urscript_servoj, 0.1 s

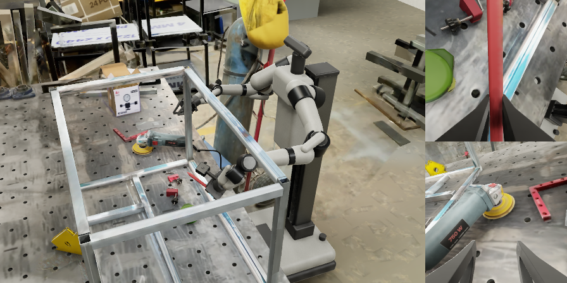R joints 33 49 39 -134 69 28 -13, 459 -319 118, 92 33 -22, 26 -92 -30, 40. L joints -29 63 -16 -95 31 39 -73, 501 293 117, 17 -67 -72, -80 -52 30, 11. Camera 933 1493 1217, -28 -77 -56, -94 34 0
servoj([0.5798, 0.8507, 0.6752, -2.3459, 1.2022, 0.4898, -0.2311]) # right
rq_move(143) # right
servoj([-0.5030, 1.1072, -0.2796, -1.6587, 0.5333, 0.6780, -1.2717]) # left
rq_move(222) # left

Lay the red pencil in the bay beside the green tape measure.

servoj([0.3594, 1.0032, 0.5084, -2.1808, 1.1538, 0.5620, -0.1739]) # right
rq_move(138) # right
servoj([-0.5818, 1.0428, -0.3126, -1.5519, 0.3813, 0.7694, -1.2397]) # left
rq_move(255) # left
